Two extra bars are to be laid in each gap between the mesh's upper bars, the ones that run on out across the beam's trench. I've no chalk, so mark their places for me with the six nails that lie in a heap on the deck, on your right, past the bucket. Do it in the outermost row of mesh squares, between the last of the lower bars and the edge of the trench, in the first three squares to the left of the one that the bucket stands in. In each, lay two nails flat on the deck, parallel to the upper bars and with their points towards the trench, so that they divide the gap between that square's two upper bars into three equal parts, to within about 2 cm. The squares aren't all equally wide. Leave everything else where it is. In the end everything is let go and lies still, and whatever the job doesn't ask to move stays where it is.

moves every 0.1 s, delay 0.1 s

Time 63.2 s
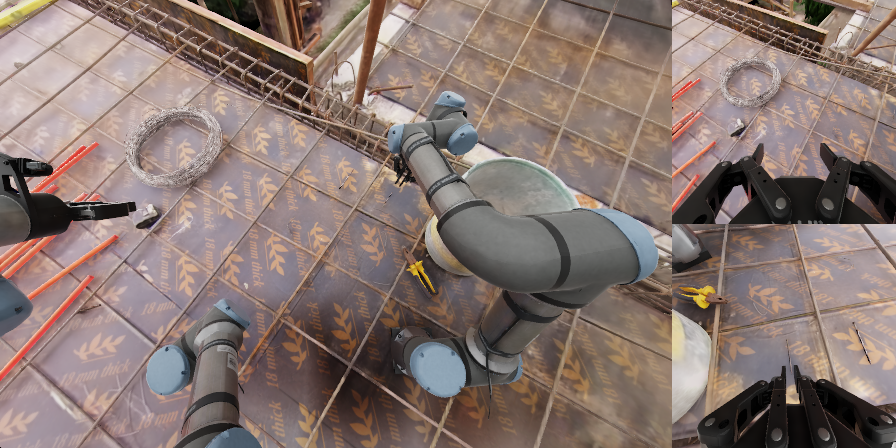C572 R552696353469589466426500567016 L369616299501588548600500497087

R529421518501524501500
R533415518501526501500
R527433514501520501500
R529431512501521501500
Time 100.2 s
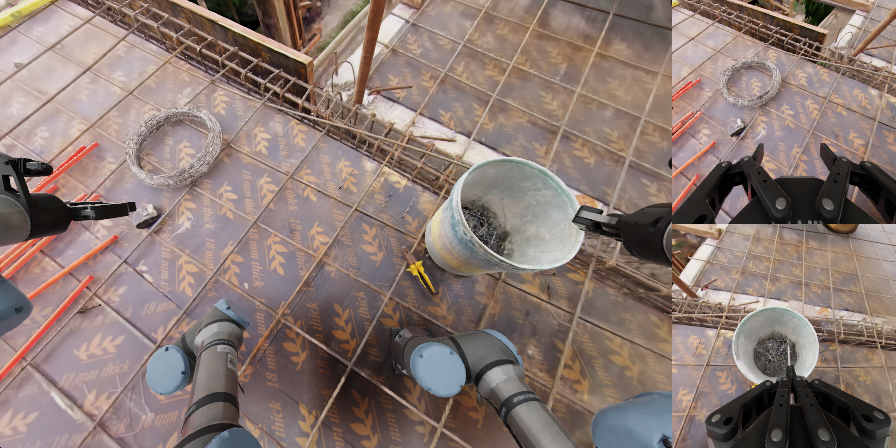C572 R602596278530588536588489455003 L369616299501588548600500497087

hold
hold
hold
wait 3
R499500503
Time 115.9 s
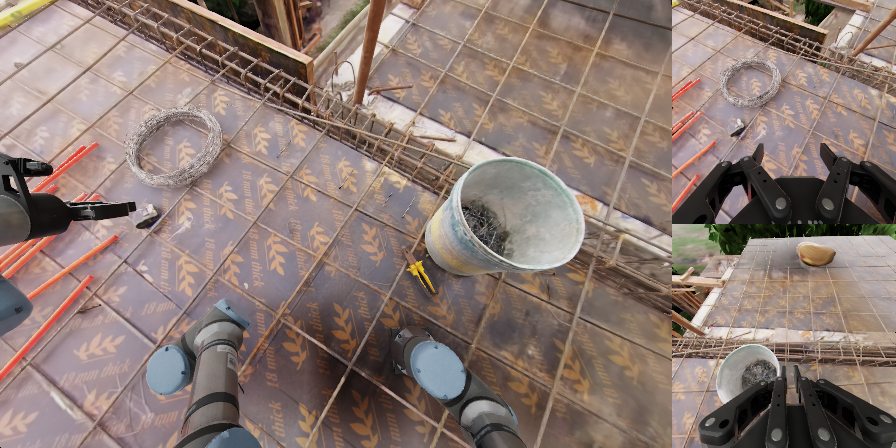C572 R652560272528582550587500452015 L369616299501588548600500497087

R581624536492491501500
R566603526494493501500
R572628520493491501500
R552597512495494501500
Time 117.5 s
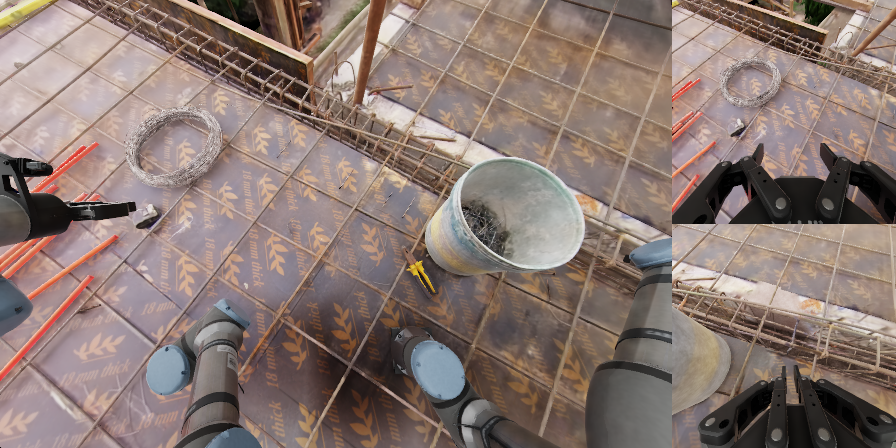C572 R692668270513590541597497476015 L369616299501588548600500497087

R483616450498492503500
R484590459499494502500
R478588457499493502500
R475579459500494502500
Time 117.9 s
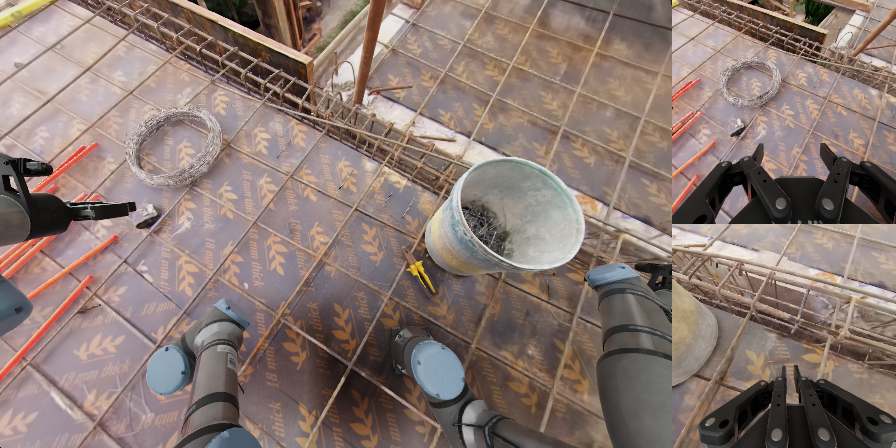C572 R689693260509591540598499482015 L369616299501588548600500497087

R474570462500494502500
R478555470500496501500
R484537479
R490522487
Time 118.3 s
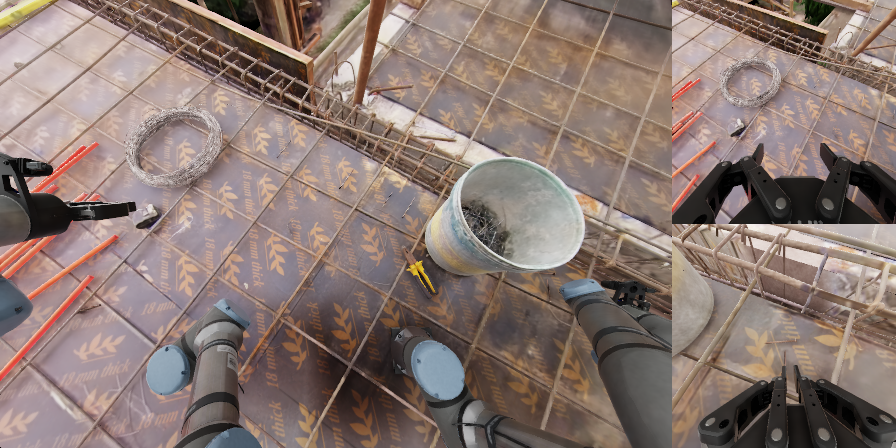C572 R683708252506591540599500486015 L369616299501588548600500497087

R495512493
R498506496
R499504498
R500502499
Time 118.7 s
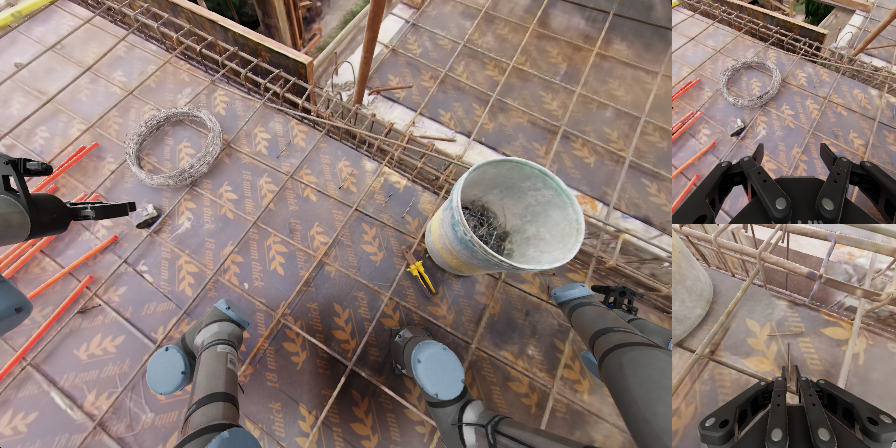C572 R682711250506591540599500486015 L369616299501588548600500497087

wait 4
R501500504
R501501508
R501502509500501500500
R502503511
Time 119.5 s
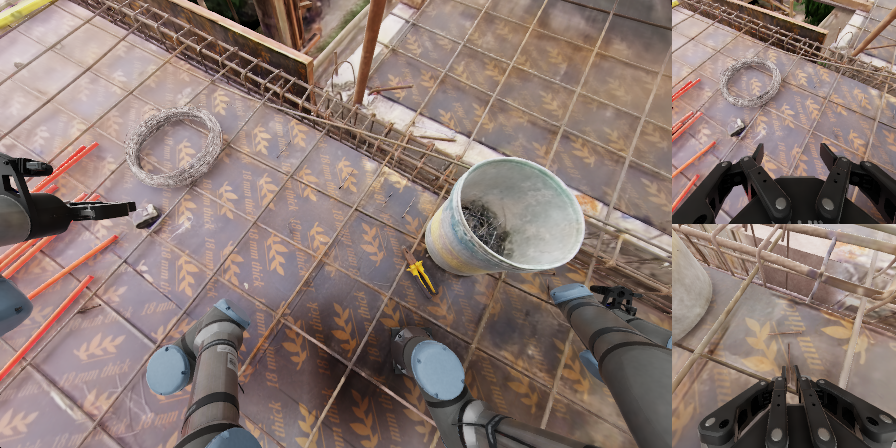C572 R682712251505591540599500486015 L369616299501588548600500497087

R502503511
R502503511500502500500
R502503509
R502504507
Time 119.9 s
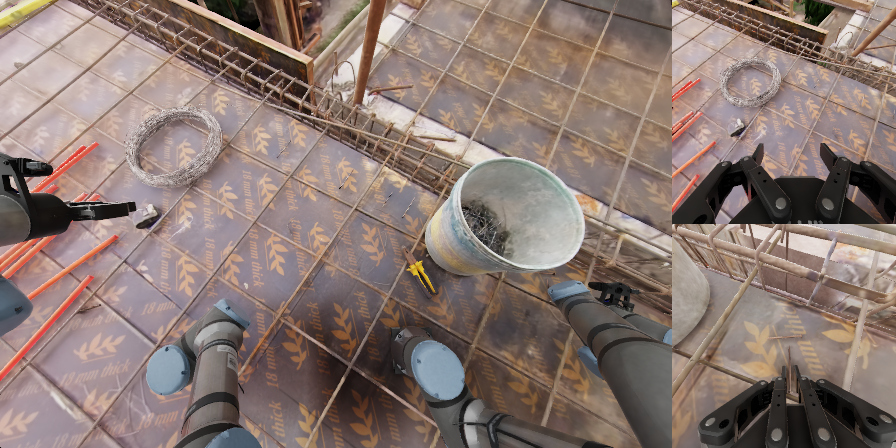C572 R682713253506591540599500485015 L369616299501588548600500497087

R501505504
R501506503
R501506502
R501506502
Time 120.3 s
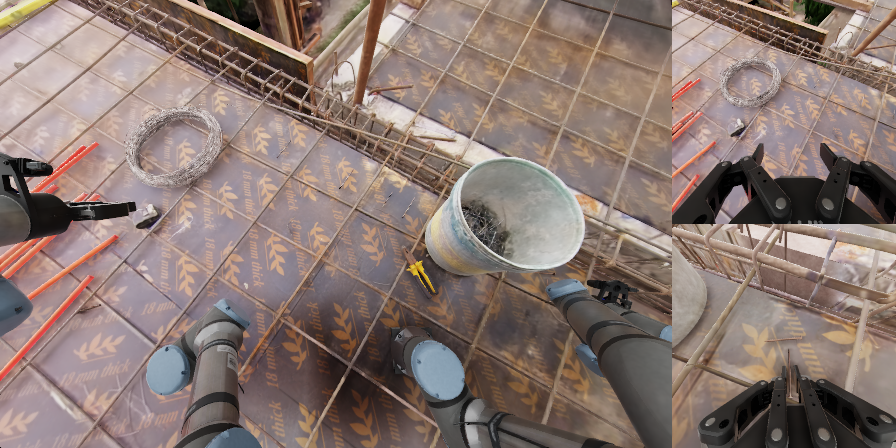C572 R683714254506591540599500484015 L369616299501588548600500497087

R500506501
R500506501
R500506501
R499505501
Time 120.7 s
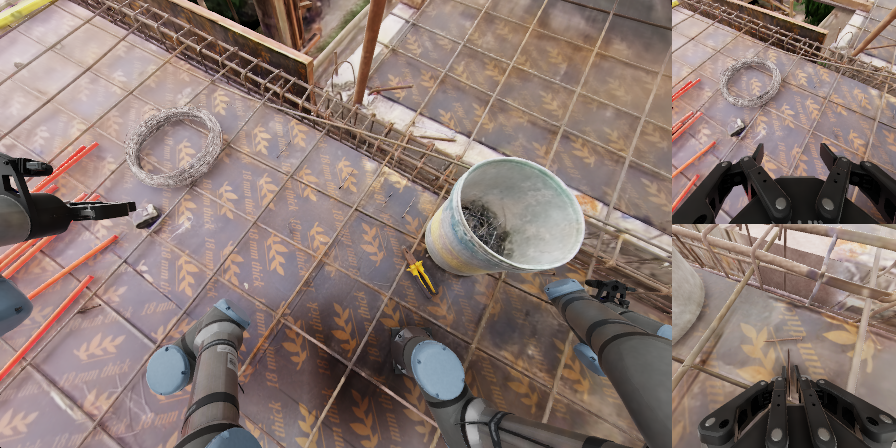C572 R683715254506591540599500484015 L369616299501588548600500497087

R499505501
R499505500
R499505500
R500505500
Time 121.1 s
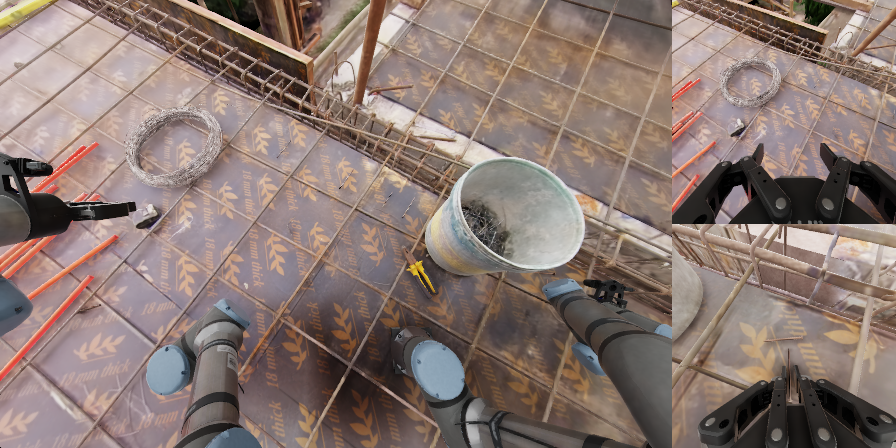C572 R683716254506591540599500484015 L369616299501588548600500497087

R500504500
R500504500
R500504500
R500503500
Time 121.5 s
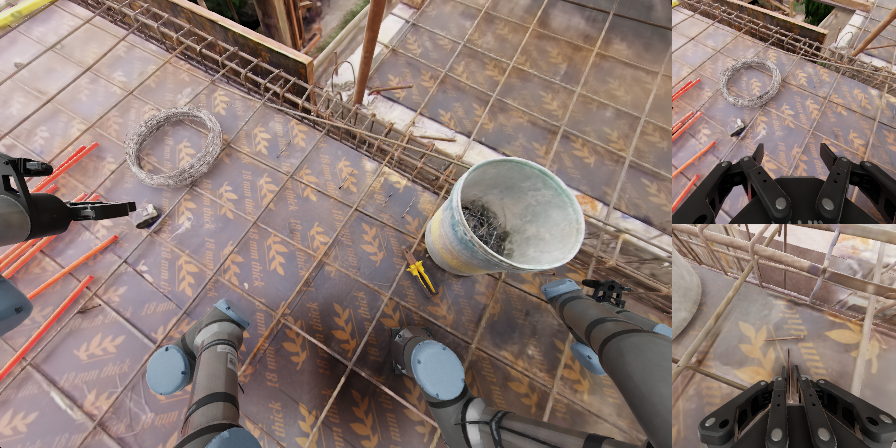C572 R683717254506591540599500484015 L369616299501588548600500497087

R500503500
R499502500
hold
R499501500500501500485
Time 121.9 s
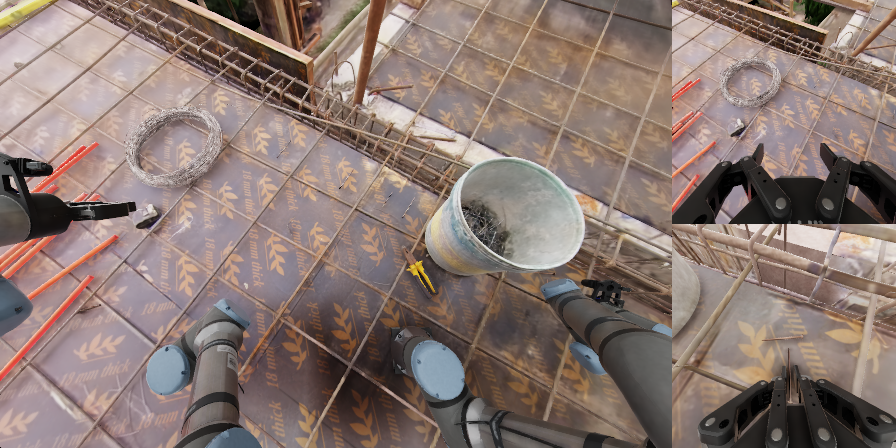C572 R683718254506591540599500484015 L369616299501588548600500497087

R500501500500501500485
R500501500500501500485
hold
hold
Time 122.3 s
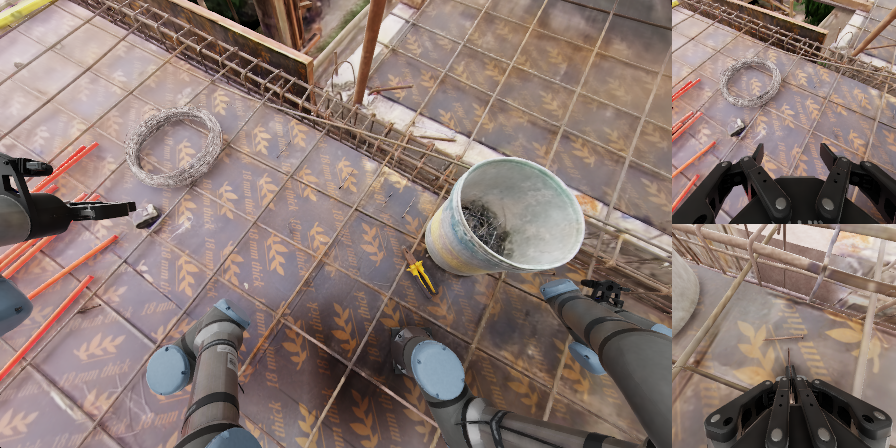C572 R683718254507591540599500483002 L369616299501588548600500497087

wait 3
R500494500
R500488500
R498474499
R497461499
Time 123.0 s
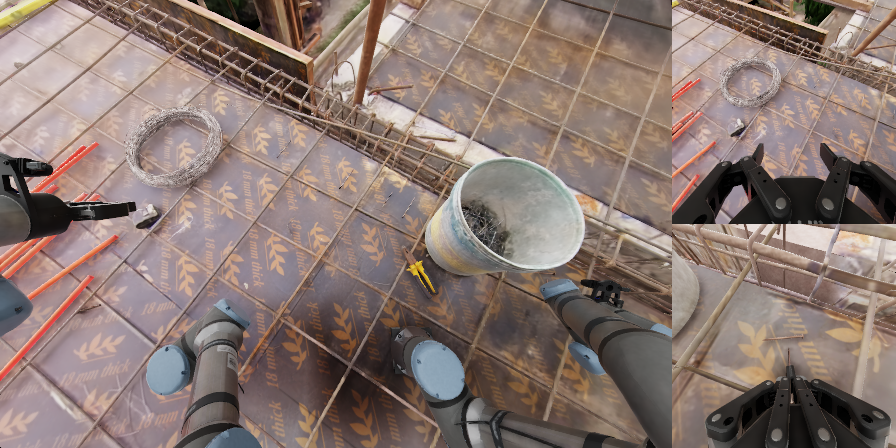C572 R682717254506591540599500483002 L369616299501588548600500497087

R489444497497502503498
R481431494494504505498
R472422492491506507498
R465417489490507508498
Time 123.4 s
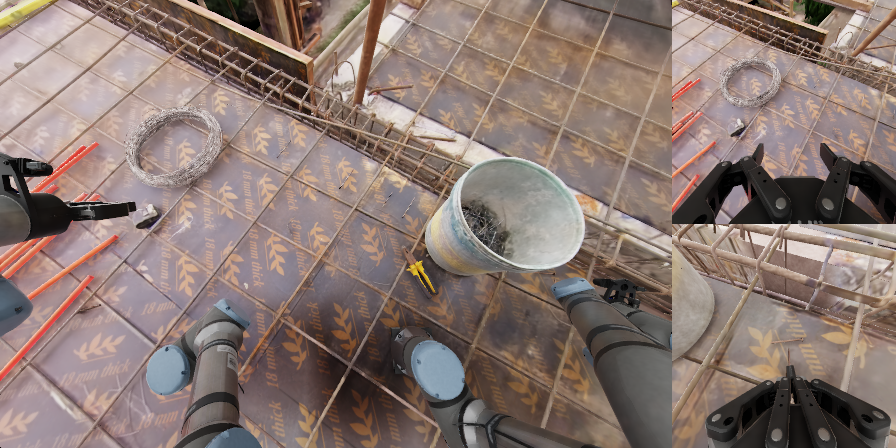C572 R679704253505593537598503481002 L369616299501588548600500497087

R471435491492505506498
R468434490491506505498
R466433489491506503498
R462427489490507502498
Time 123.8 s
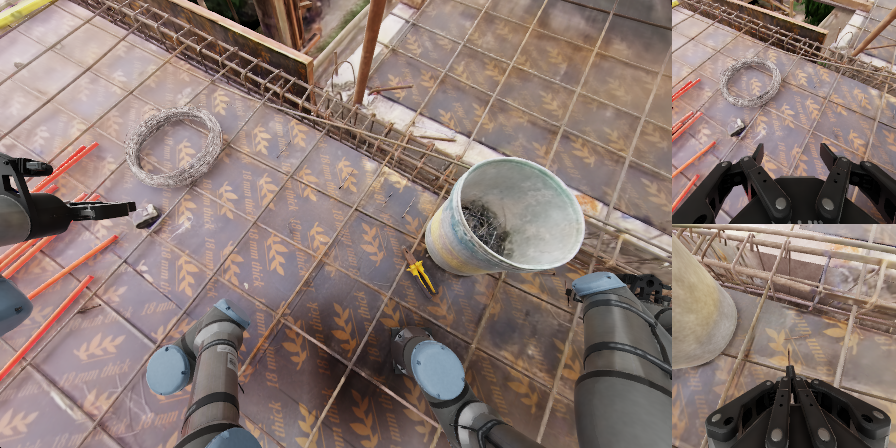C572 R672687251501595530597507476002 L369616299501588548600500497087

R458421488490508501498
R467438490493507500498
R465437491494507499498
R463435492494507497498
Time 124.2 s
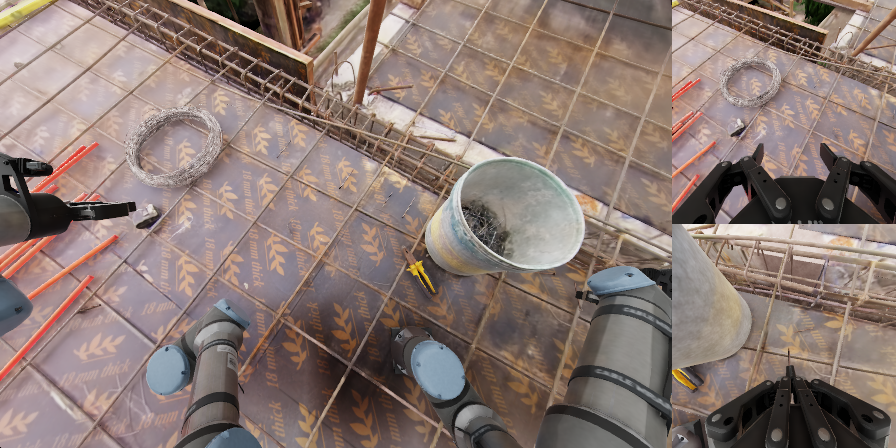C572 R663671249502597522595506469002 L369616299501588548600500497087

R457430495495508496498
R452425497495509495498
R462441499497507496498
R459441503499507495498
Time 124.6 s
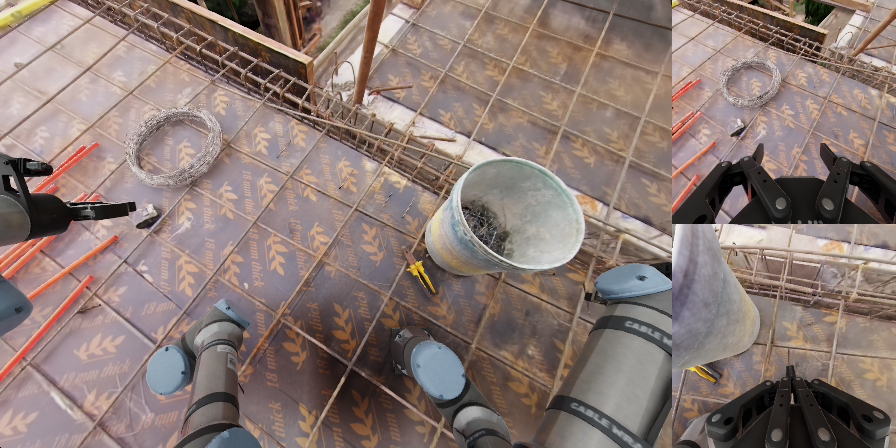C572 R653655248506598518593501463002 L369616299501588548600500497087

R456440506500507494498
R450437513502507494498
R444434518503508493498
R440435525505508493498
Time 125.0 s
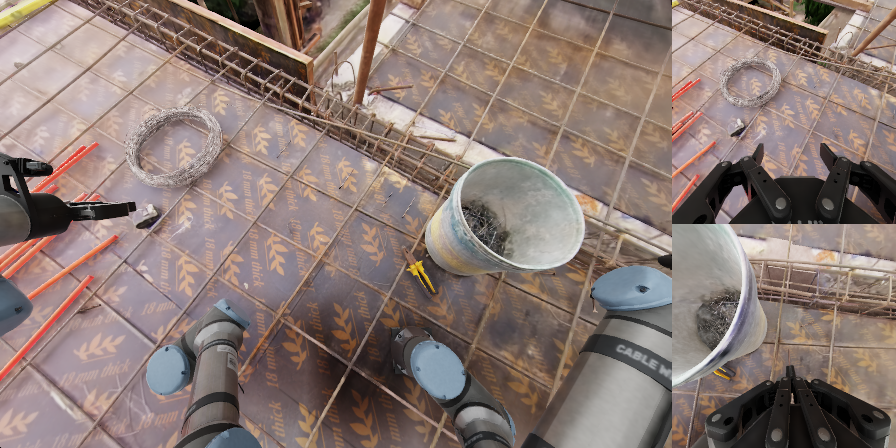C572 R642641251511598517590497457002 L369616299501588548600500497087

R453451520505506495498
R451453523506506495498
R449454527508506496498
R444451533510506496498
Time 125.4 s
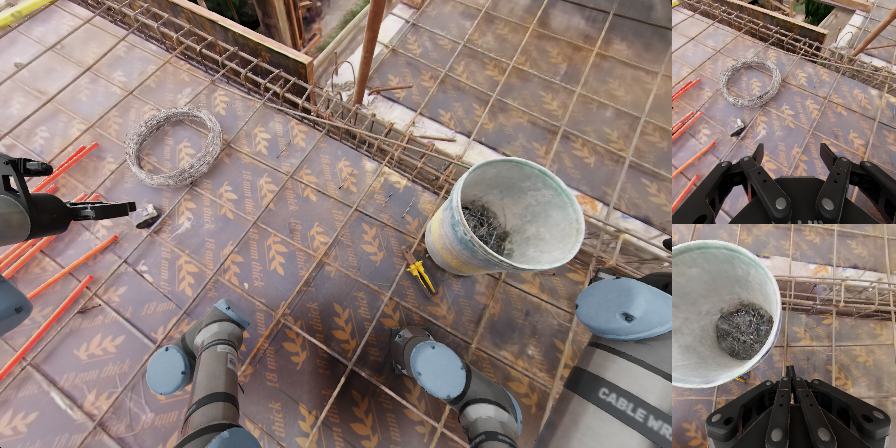C572 R630628257517596520588494452002 L369616299501588548600500497087

R439448538513506497498
R436447541515506497498
R451459531512505498498
R466471520508503499498
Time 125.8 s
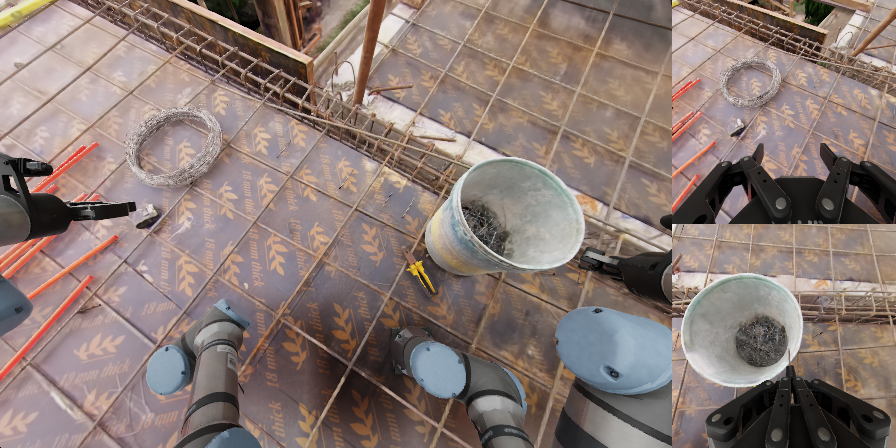C572 R617618266521594528585496448002 L369616299501588548600500497087

R480483510505502500498
R490491504
R495495501
R498497500
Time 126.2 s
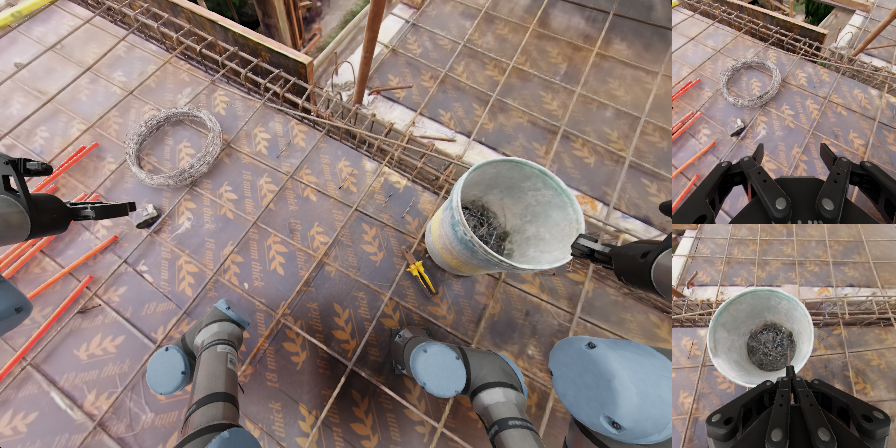C572 R611613270522592532584499446002 L369616299501588548600500497087

R499498499
hold
hold
hold
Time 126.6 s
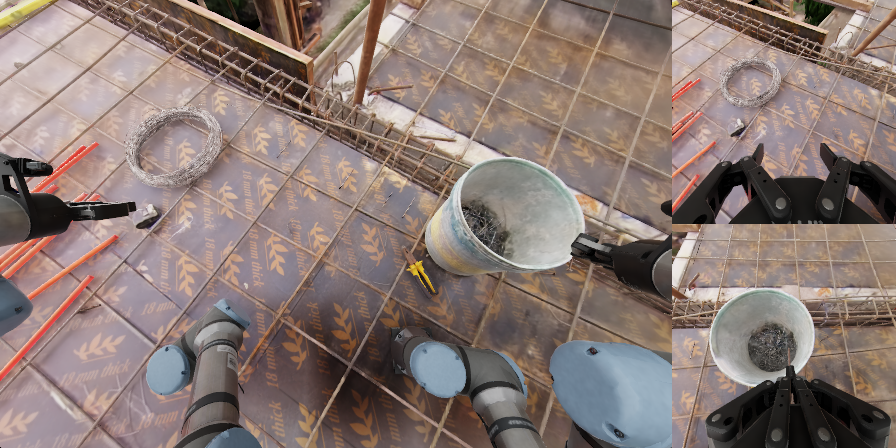C572 R611612270522592533584499446002 L369616299501588548600500497087

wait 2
R500500504
R498501517
R494502538
R488504563499500501498
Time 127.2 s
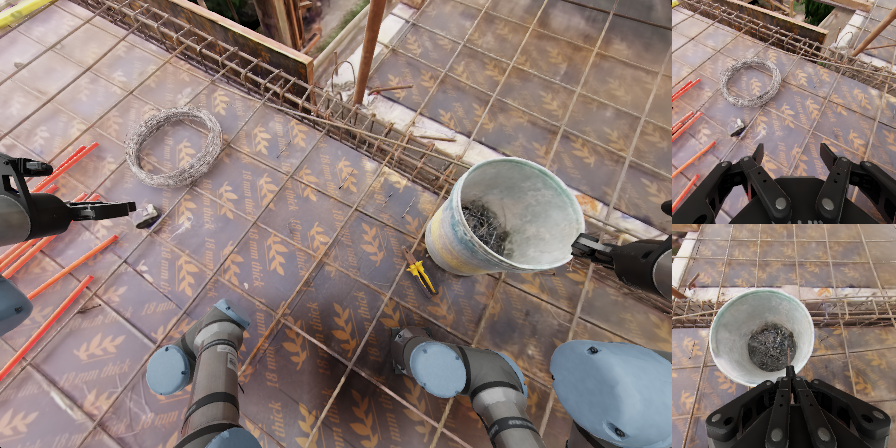C572 R611612271522592532584499446002 L369616299501588548600500497087

R480508589
R468514614498501502498
R453523636
R459521610
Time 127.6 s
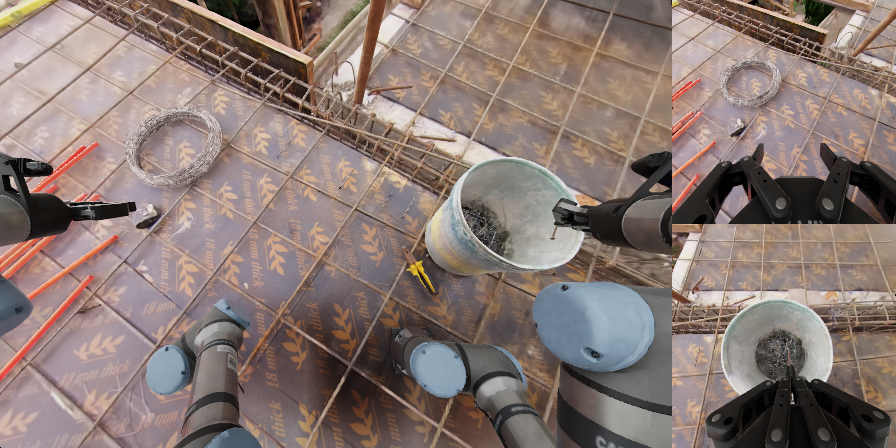C572 R606614294521593531584499445002 L369616299501588548600500497087

R444531622
R456525589
R436537606
R449530580
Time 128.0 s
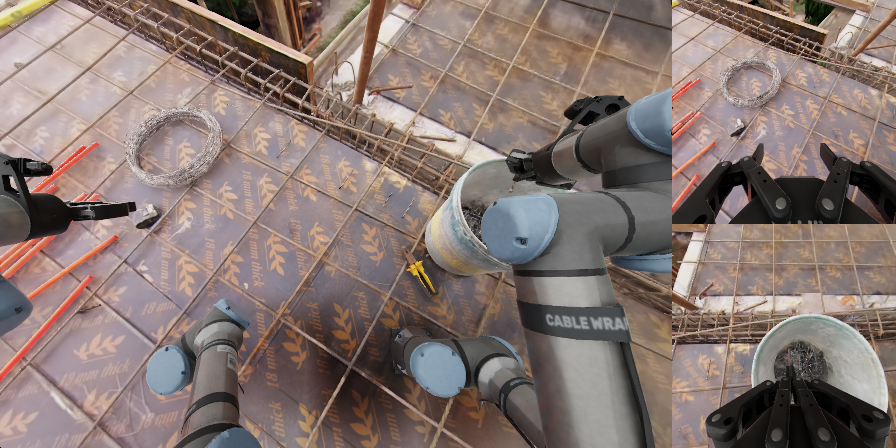C572 R595621320521593530583500445002 L369616299501588548600500497087

R425546601
R440538577
R413556595
R430545572
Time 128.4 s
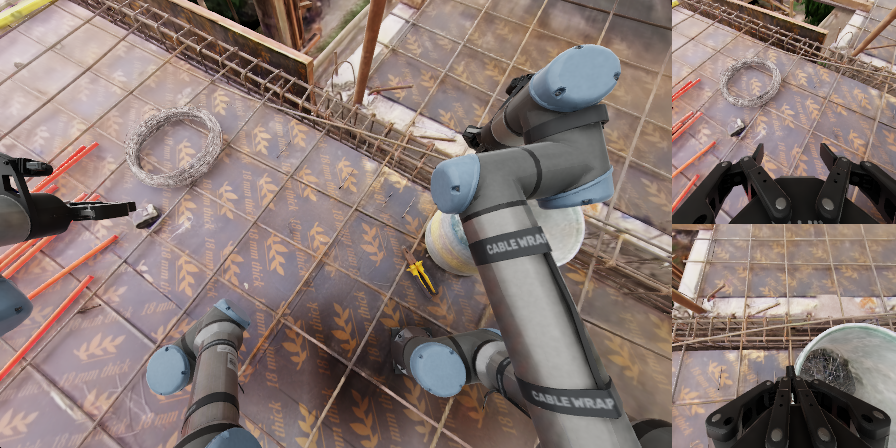C572 R580630342521593530583500445002 L369616299501588548600500497087

R403565586
R423552565
R395573575
R417558556
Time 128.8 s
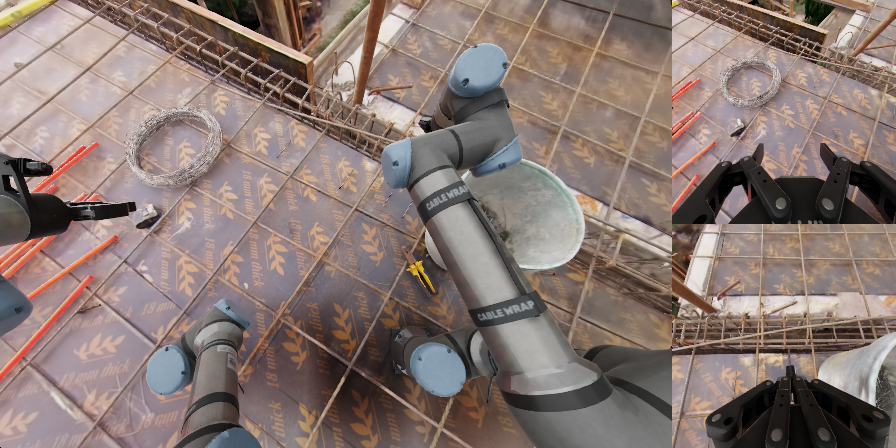C572 R560644361521593530583500445002 L369616299501588548600500497087

R391580562
R415563545
R391583547501500499498
R416565533
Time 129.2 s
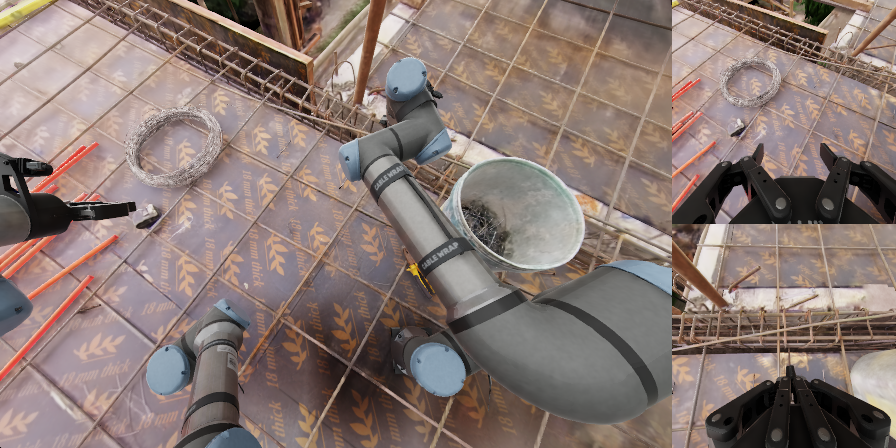C572 R538660375521593530583500445002 L369616299501588548600500497087

R395584533
R419566523
R402583521502500499498
R392594515
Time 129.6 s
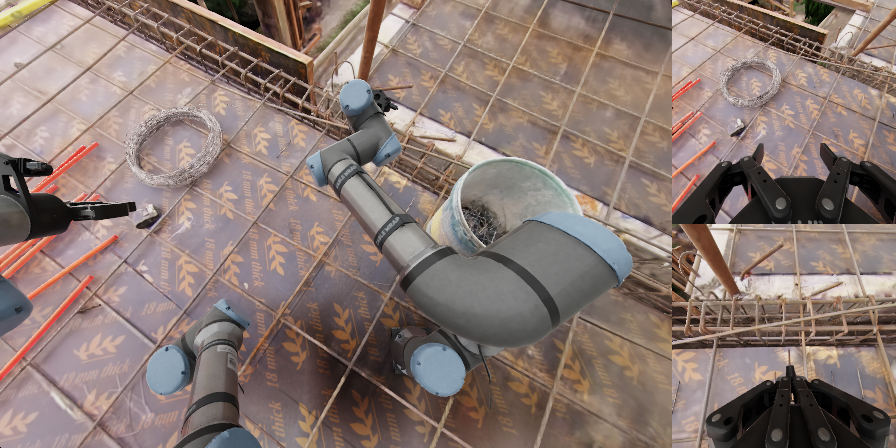C572 R516678383521593531583499445002 L369616299501588548600500497087

R412578510
R409583504
R416579499502500499498
R424574496
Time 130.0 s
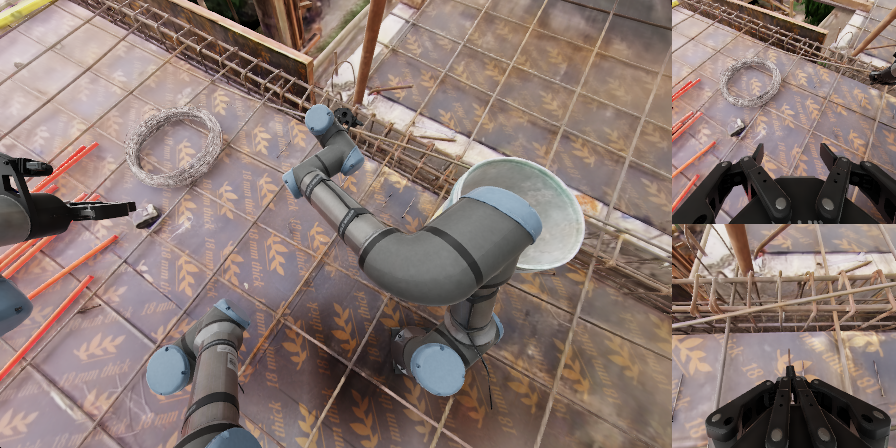C572 R494698385522592532583499445002 L369616299501588548600500497087

R439560495
R459541496
R475525497
R486514498
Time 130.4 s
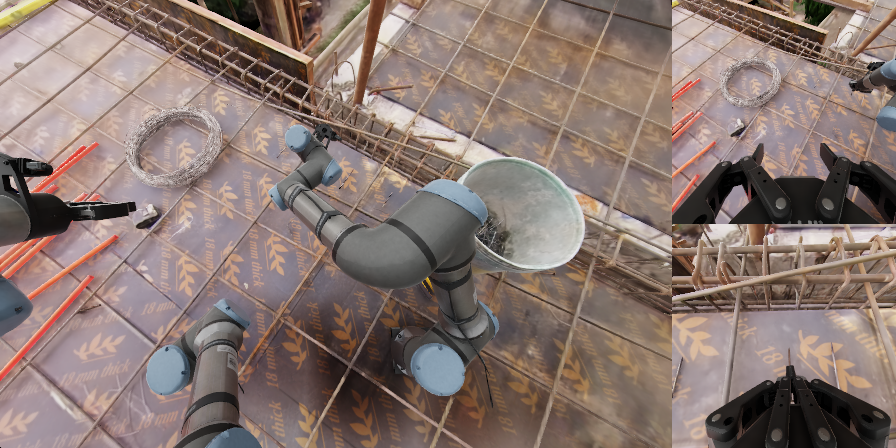C572 R480711385522592533583500445002 L369616299501588548600500497087

R493507499
R496504499
hold
hold
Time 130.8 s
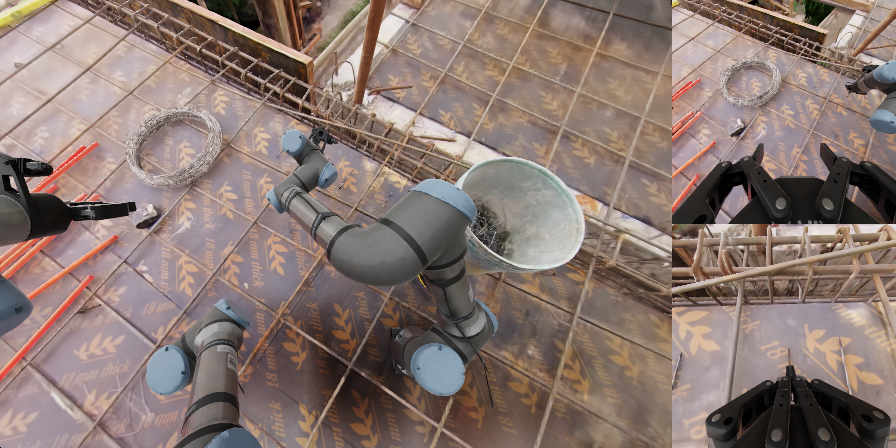C572 R478713384523592533583500445002 L369616299501588548600500497087

R502498500
R502498500
R502498500
R502498500
R502498500
R502498500
hold
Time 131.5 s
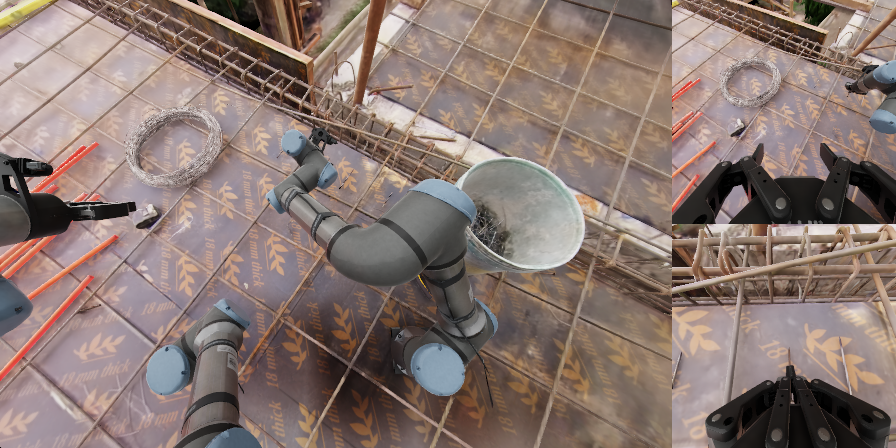C572 R478713384523591533583500445002 L369616299501588548600500497087

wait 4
R500506500
R501512499
R501517499
R501521499
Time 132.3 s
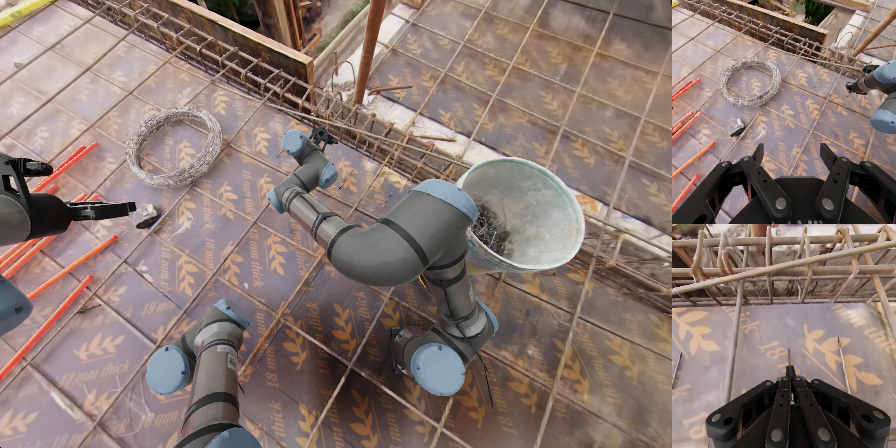C572 R478713384522591534583500445002 L369616299501588548600500497087

R500520499
R500517499
R500513500500500500514
R500509500500500500513
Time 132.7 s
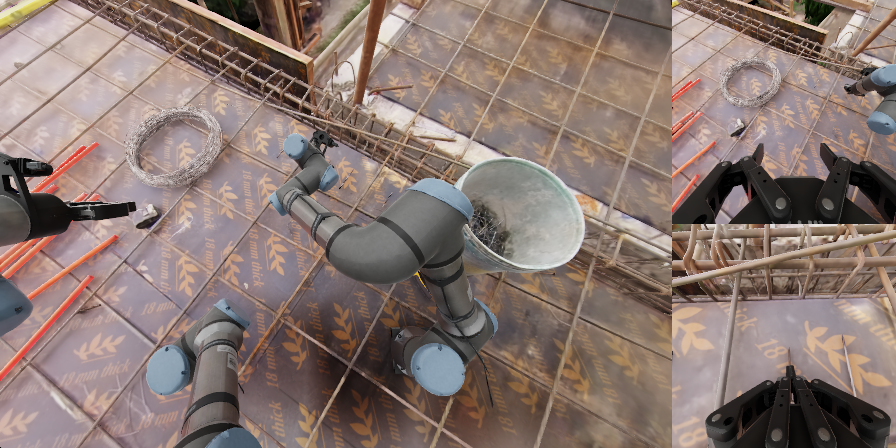C572 R479717384522591534583500445002 L369616299501588548600500497087

R500506500500500500513
R500504500500500500513
R500497500
R500491500
